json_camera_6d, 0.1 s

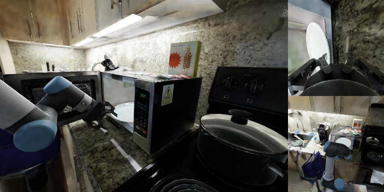R -172 130 591, 50 59 63, -57 77 -27, 66. Camera 337, 4 -96 -26
{"arm": {"position": [-0.172, 0.130, 0.591], "rotation": [0.647, 0.227, -0.728, -0.574, 0.773, -0.269], "gripper": 0.066}}

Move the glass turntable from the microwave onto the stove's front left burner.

{"arm": {"position": [-0.190, 0.133, 0.575], "rotation": [0.647, 0.226, -0.728, -0.574, 0.773, -0.271], "gripper": 0.066}}
